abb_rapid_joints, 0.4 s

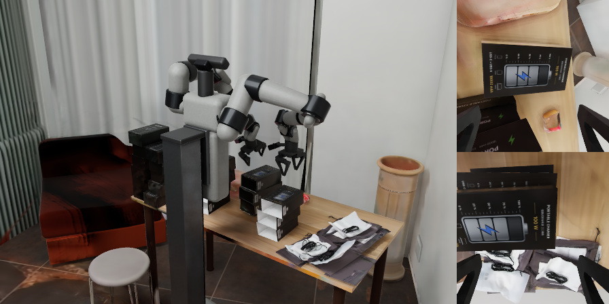R joints -53 74 -75 -141 -6 58 -57, 300 -190 277, -2 -1 -100, 100 -3 -2, 89. L joints -87 8 -127 -71 -129 -21 8, 465 121 202, 37 3 -93, 92 -18 35, 89. Camera -1144 -1067 969, 72 61 -34, 65 -76 0
T_ROB_R: MoveAbsJ [-53.2,74.2,-74.6,-140.9,-5.8,58.4,-56.9], vmax, fine, tool0;
T_ROB_R: g_MoveTo 89.1;
T_ROB_L: MoveAbsJ [-87.1,8.1,-126.6,-71.3,-128.9,-20.8,8.1], vmax, fine, tool0;
T_ROB_L: g_MoveTo 89.5;

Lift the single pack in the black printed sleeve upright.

T_ROB_R: MoveAbsJ [-53.3,73.8,-74.6,-141.0,-5.7,58.8,-57.0], vmax, fine, tool0;
T_ROB_L: MoveAbsJ [-80.2,4.3,-129.9,-64.7,-128.4,-18.7,6.3], vmax, fine, tool0;
T_ROB_L: g_MoveTo 89.3;
